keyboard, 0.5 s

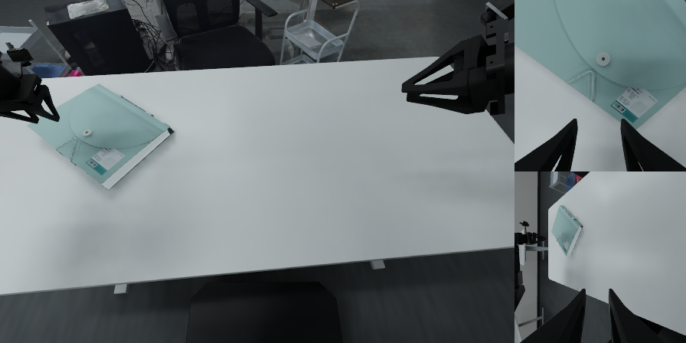R 228 228 269, -68 64 36, 70 71 6, 23. L -486 387 369, -1 100 10, 99 -1 11, 44. Base. Camera 547, 0 86 50, 100 0 0

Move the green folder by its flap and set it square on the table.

B 25 0 -0.1
